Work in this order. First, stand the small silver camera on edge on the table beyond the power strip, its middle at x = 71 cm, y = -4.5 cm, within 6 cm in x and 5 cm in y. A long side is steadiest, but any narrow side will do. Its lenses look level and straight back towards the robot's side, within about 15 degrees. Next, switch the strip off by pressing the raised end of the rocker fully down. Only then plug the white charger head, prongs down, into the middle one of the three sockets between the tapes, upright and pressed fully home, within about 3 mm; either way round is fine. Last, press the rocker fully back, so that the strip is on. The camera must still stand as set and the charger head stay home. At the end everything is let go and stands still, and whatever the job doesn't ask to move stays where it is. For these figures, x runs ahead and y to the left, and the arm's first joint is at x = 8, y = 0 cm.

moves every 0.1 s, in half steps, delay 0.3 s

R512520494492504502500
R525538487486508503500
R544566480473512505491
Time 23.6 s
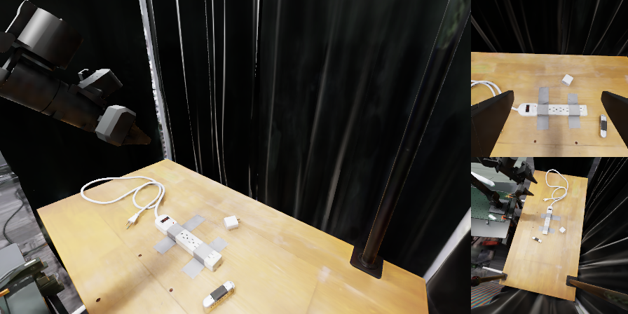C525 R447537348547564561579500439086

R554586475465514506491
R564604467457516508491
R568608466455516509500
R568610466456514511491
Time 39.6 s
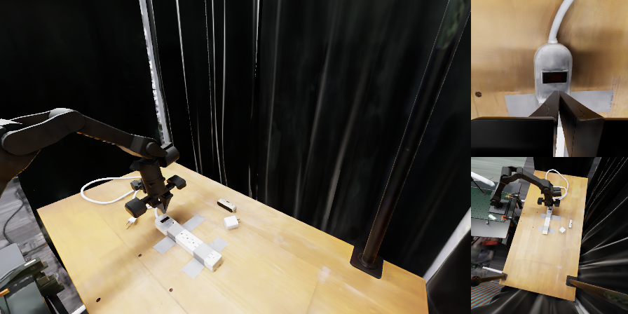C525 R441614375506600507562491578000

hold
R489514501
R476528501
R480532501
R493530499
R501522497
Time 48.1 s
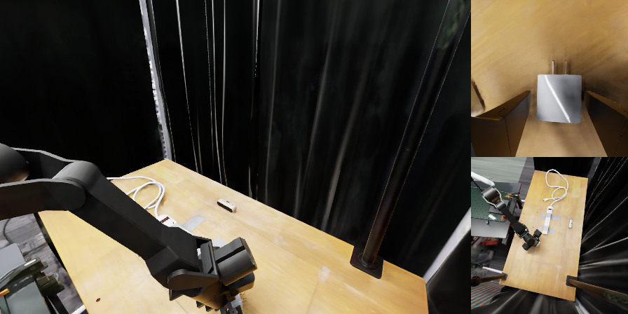C525 R499627315538588529536515408054

R496492497512510427500
R495500498511508443500
R497498499510506459500
R500498500506502481500
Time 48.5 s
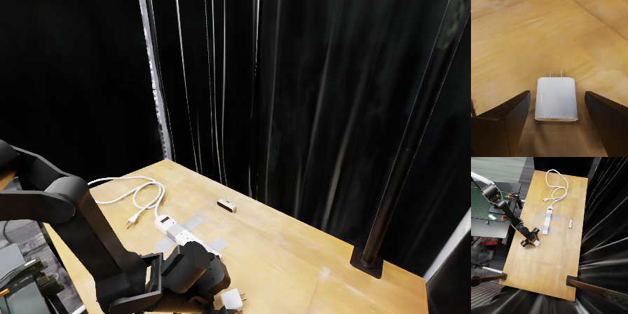C525 R499626315576558530535503406054

R500500500502500495500
hold
hold
hold
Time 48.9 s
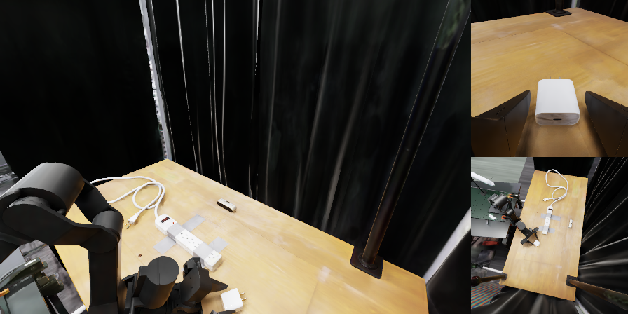C525 R498626314585542530533501406054

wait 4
R504506503
R510512506
R512516505500498500494
R510516506500496500494
R504510504500498500476
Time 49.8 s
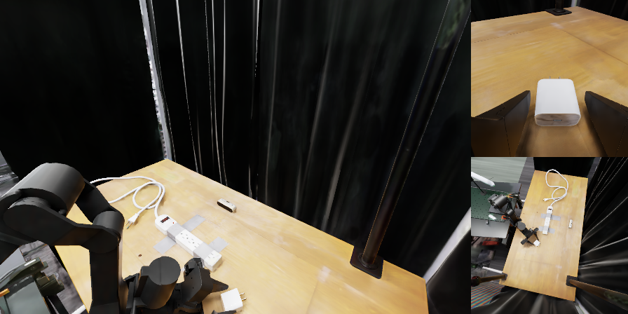C525 R500626315586542531533501406054

R503504501500500500482
R500502500500500500487
R500502500500500500489
R500502500500500500489
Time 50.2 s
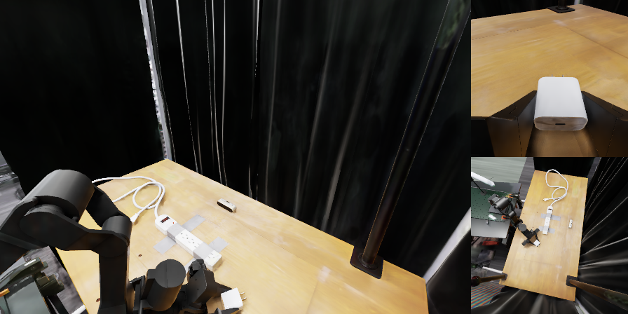C525 R501628316585542532535501406038

R500500500500500500489
R498478501506502512490
R498454501513504525490
R493430508523510545490
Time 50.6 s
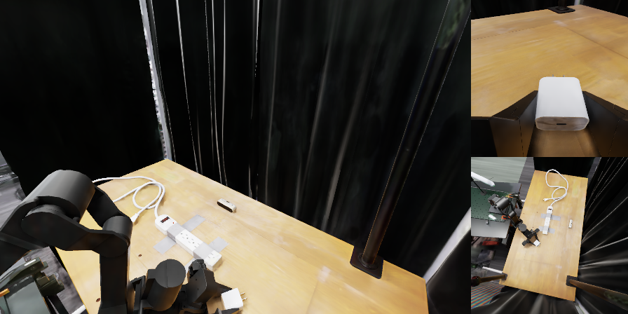C525 R501628316585541532535501406038

R485422514527512558490
R473430531529514566490
R465444542525514568490
R454464555522514570490
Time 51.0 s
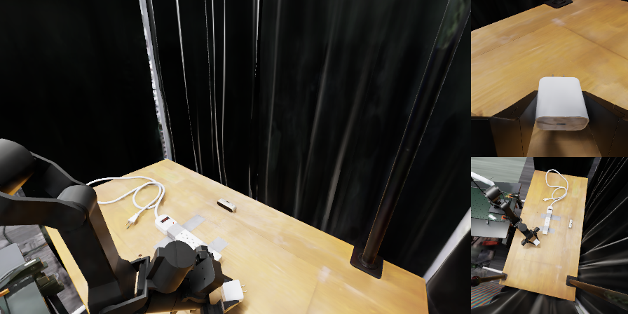C525 R499617317573560533525522406038

R445478564520516571490
R441486570514518571490
R440488573509520572490
R438492572501522573490
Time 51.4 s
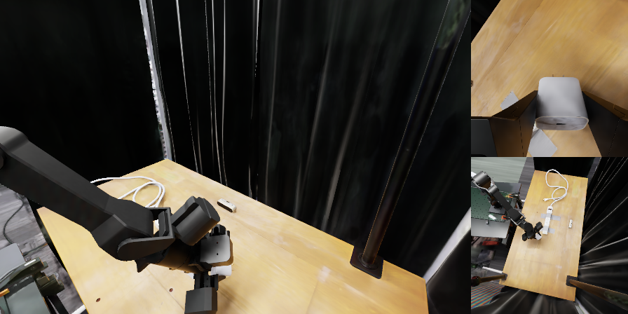C525 R491608328542582538498543410038

R438492572496524572490
R440492571491526570490
R440494568485528568490
R448510562482524558490
